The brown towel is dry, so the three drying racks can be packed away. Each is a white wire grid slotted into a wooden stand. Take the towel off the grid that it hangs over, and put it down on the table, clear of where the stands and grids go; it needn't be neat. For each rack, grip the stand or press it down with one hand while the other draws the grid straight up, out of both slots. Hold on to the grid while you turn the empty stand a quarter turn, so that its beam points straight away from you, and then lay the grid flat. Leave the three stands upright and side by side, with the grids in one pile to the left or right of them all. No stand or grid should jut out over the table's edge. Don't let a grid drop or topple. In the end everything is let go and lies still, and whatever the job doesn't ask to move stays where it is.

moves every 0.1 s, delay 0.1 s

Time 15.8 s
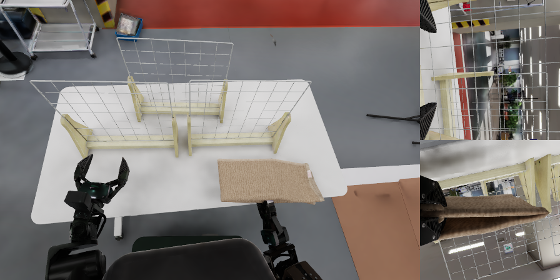C564 R559698296476482596523403488010e566649176 L428679327506506600600505493095e440655180

R492508498500498496491
R493507498499499496491
R496506499500499495491
R495507499501499496491e513498503
R495508499501500495491e515498505
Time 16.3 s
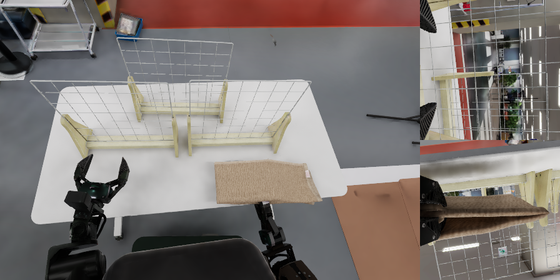C564 R557702296474484595514402487010e570649177 L428679327506506600600505493095e440655180

R492509499500499495491
R493506498500499497491
R498503500
Re505499501
Re505499501
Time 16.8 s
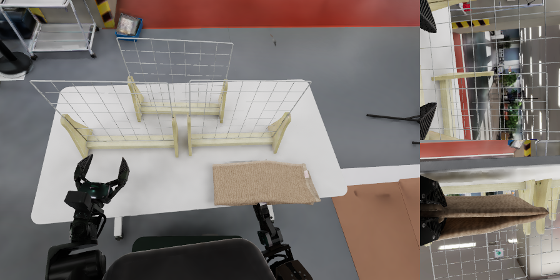C564 R556704296473485595509401487010e573649178 L428679327506506600600505493095e440655180

R498500500
hold
hold
hold
hold
R500500500500500500523
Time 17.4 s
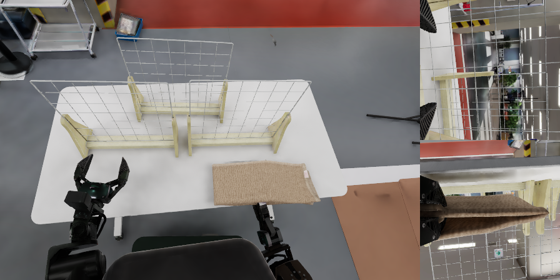C564 R555704296473485595509401487010e575648178 L428679327506506600600505493095e440654180

R500500500499500500523
R500501498495500499519 Le479497497
R500502496491500499508 Le472496496
R502501494486500499500e517480480 L504502499
R502501492482500498500e520475478
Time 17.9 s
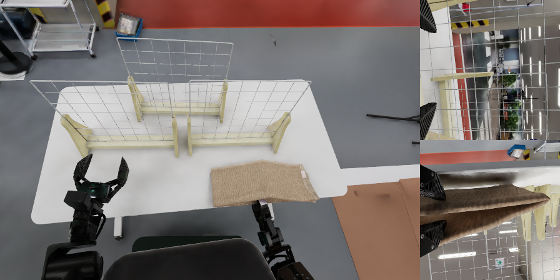C564 R556705295473495596508400497031e576645175 L428679327507506600600506493095e434654179

R498501490481499498500 Le473495498
R498500490481499499500 Le465494498
R501499491482500498500 L503502499
R502499492482500497500
R501500492481500498500 Le471493501
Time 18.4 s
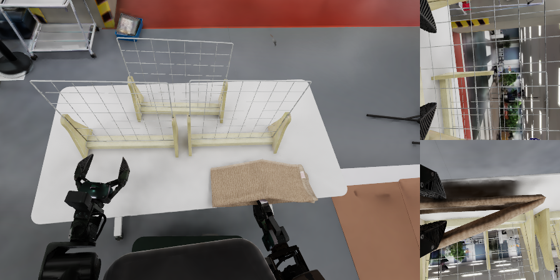C564 R556707292473530592505405532031e582635165 L428679327507506600600505493095e428653179

R501499493481500498500 Le465492502
R501498492482500498500 L502501500
R501498492482500498500e510492499 L500501500
R502498488483500498500e510492499
R501496485484499498500 L499500500500500501500e477494503
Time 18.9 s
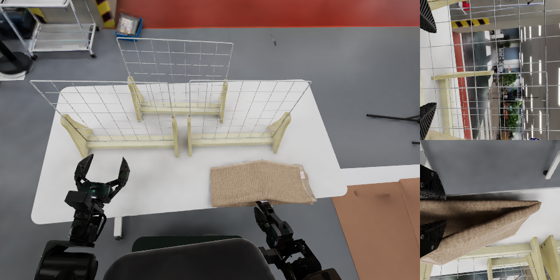C564 R556708287475561575502423563031e585629162 L428679327507506600600505493095e421651180

R497492485487498497500 L500498501501501507495e475494505
R492486489490496495500 L502497502502502512495
R482481498495492493500 L501495504503501513492
R474477508499490493500 L500495505503501513494
R474479511500491494500 L500495504502501512500
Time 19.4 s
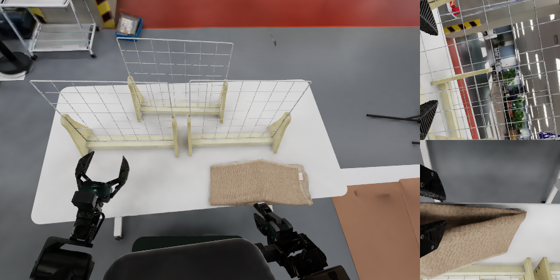C564 R552703282476576560490436576031e588628163 L428678328508504600597522491089e415650181

R474481515500491494500 L500494503502501511500
R472483517500490493500 L501493504503502512500
R470481519501490493500 L501493504503502512500
R479487513501494496500 L500496503502501507500
R478489514501493496500 L500495503502500507494
